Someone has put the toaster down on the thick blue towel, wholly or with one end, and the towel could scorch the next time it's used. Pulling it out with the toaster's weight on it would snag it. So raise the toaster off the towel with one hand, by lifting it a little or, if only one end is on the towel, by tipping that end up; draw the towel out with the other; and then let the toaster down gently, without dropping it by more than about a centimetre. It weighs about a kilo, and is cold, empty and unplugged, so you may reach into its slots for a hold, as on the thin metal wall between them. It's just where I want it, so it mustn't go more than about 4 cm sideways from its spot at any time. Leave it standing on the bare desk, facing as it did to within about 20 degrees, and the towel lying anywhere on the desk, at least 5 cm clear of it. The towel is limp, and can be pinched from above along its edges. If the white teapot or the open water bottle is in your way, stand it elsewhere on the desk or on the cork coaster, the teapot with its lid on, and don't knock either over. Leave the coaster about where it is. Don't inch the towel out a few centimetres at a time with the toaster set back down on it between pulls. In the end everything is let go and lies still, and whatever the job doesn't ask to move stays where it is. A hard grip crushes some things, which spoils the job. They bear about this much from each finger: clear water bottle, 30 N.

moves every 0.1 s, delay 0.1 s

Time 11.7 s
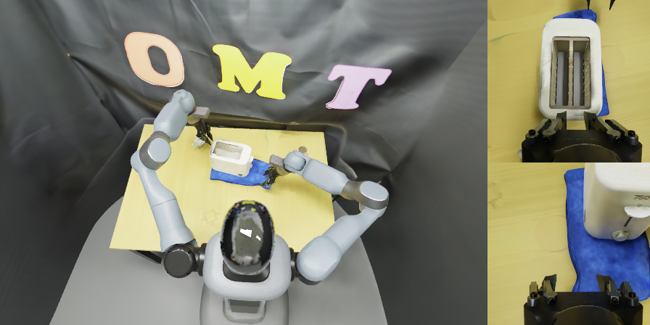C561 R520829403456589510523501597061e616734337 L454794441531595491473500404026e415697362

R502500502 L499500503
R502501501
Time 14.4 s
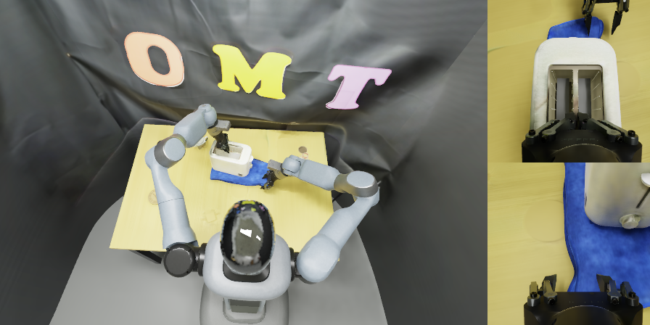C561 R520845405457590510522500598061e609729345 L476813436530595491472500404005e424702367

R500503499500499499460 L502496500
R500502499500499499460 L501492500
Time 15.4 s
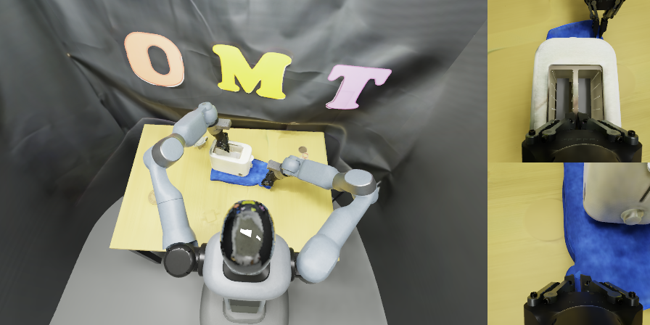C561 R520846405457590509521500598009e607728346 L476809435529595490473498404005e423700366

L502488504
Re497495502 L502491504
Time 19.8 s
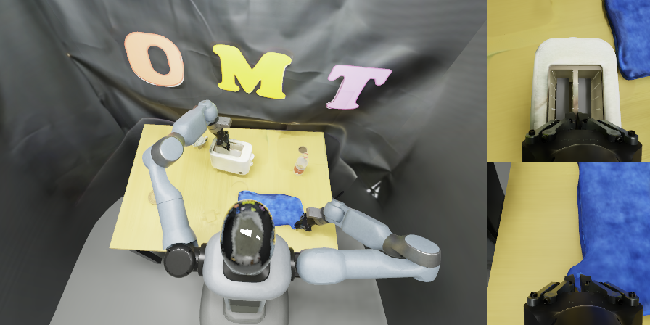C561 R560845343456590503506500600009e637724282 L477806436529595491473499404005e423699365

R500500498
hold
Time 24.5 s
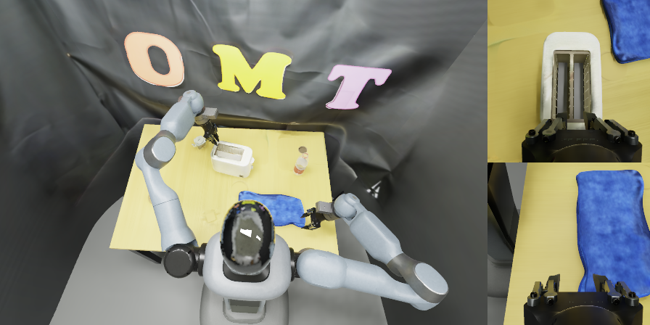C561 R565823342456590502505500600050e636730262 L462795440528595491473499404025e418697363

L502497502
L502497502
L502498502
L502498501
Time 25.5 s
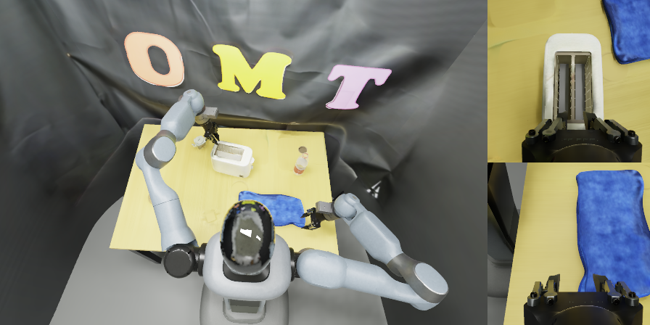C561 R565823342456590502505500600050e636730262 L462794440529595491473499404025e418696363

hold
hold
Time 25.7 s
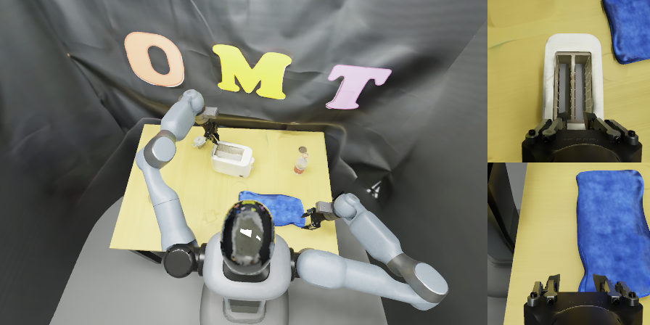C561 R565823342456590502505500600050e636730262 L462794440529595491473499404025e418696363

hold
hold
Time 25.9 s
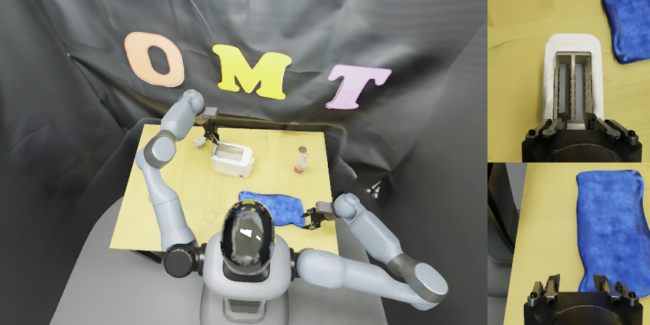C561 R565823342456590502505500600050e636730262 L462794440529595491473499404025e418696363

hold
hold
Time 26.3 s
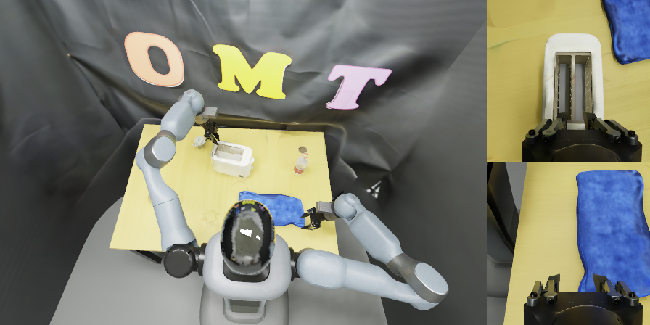C561 R565823342456590502505500600050e636730262 L462794440529595491473499404025e418696363

done
